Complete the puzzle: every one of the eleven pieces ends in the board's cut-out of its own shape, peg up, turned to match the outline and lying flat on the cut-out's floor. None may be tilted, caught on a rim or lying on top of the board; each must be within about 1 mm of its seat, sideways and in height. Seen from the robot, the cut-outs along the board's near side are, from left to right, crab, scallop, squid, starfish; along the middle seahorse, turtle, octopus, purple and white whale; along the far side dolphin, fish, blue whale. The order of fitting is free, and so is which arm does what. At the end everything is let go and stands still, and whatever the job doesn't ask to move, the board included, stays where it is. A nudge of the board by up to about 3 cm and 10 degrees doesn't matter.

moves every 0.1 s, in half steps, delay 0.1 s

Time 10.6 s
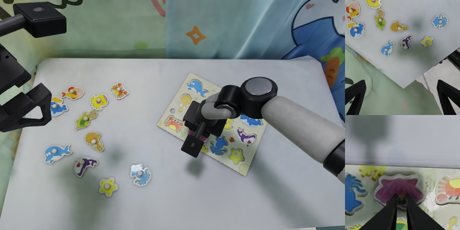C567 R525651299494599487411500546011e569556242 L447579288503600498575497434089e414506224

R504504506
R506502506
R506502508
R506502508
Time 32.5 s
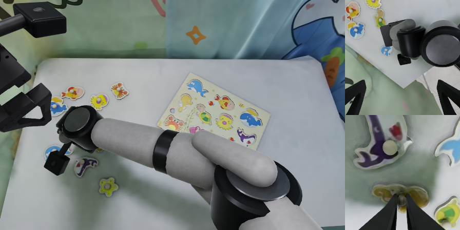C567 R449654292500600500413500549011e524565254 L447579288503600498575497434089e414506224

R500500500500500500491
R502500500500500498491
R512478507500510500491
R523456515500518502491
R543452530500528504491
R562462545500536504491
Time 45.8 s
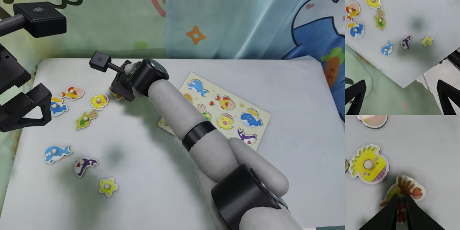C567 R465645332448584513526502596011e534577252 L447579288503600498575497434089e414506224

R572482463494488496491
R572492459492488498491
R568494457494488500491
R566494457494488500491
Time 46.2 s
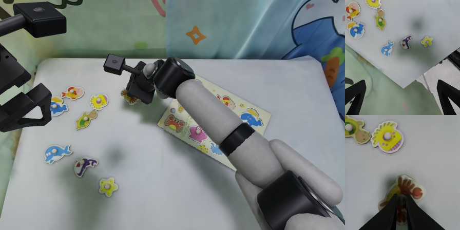C567 R477642325448585506519505598011e547576250 L447579288503600498575497434089e414506224

R566498457494486498491
R564502455494486498491
R564500457494486500491
R564502457494486500491
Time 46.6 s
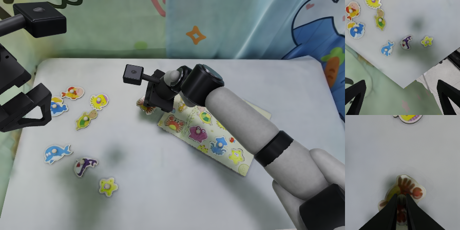C567 R490641316448585496509509599011e561573244 L447579288503600498575497434089e414506224

R566508453494486500491
R560512451494486500491
R558514457494486500491
R550512464494488500491
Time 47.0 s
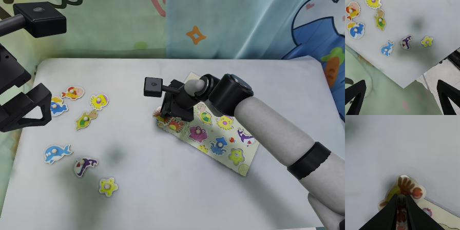C567 R501643308449585490500512599011e568570240 L447579288503600498575497434089e414506224

R535510472494490500491
R525514477496490500491
R519518483496492500491
R519520485496494500491
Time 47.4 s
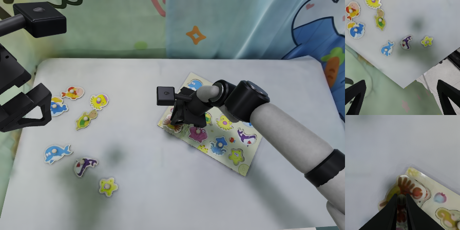C567 R506645304449584484493515599011e572569238 L447579288503600498575497434089e414506224

R516516491
R508514498
R500512504
R498512506
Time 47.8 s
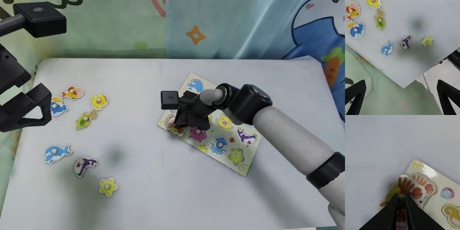C567 R509648304450585483493516598011e572570238 L447579288503600498575497434089e414506224

R490508504
R492508506
R496506508
R498506510
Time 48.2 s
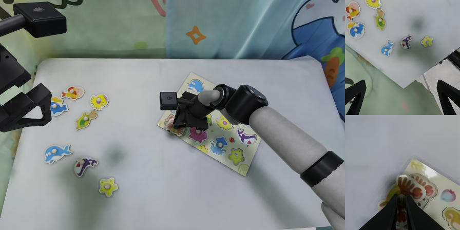C567 R508650304450585482493517598011e570571238 L447579288503600498575497434089e414506224

R498502510
R498500506
hold
hold
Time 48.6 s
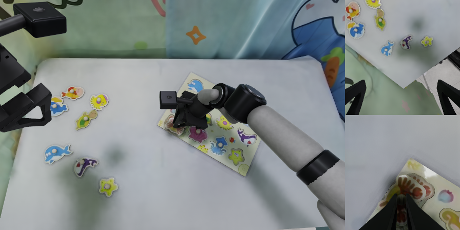C567 R507650305450585482493517598011e570572239 L447579288503600498575497434089e414506224

hold
R498502504502498502491
R498504506
R498506506
R498504506
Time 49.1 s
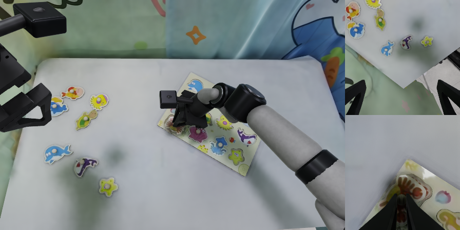C567 R507651306450585482492516598011e569573239 L447579288503600498575497434089e414506224

R498500508
R498498510
R498498508
R498498510
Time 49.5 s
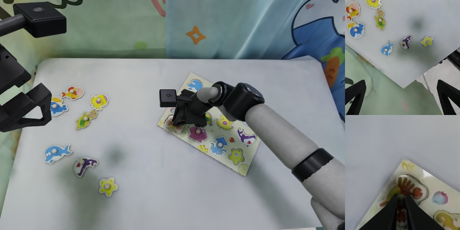C567 R507651307449584482492516598011e568573240 L447579288503600498575497434089e414506224

R497498512
R500498510
R500498504
hold
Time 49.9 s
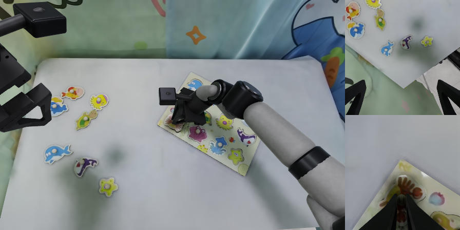C567 R507651308449584482492516598011e567573241 L447579288503600498575497434089e414506224

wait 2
R500498502502500500514
R500498502502500500512
R500500502502500500510
hold
